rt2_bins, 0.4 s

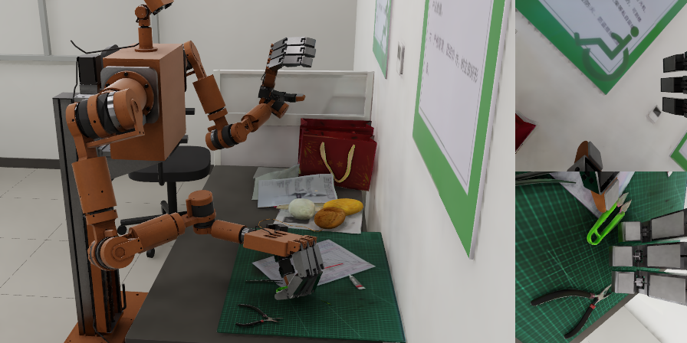R 468 -363 22, -7 -5 -100, -24 97 -3, 24, tips -136 -55 128, -133 -93 123, -99 -111 121, -77 -136 109. L 460 401 409, 93 2 -38, 38 -2 92, 121, tips -131 38 143, -217 178 106, -191 209 105, -162 233 93. Camera 517 -1776 866, -10 93 -34, 99 10 0

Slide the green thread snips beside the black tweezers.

0 125 127 129 128 128 123 203 128 128 128 128 128 128 128 128 128 128 128 128 128 128 128 128 128 128 0 128 128 128 128 128 128 128 128 128 128 128 128
